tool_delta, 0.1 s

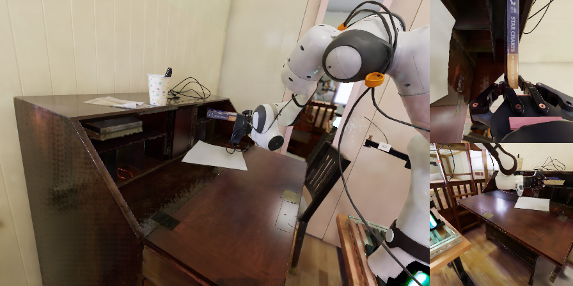R 168 223 1072, -31 -1 95, 1 -100 0, 30. Camera 417, 5 33 94, 99 -15 0

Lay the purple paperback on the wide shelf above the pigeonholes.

R534484545501504498470
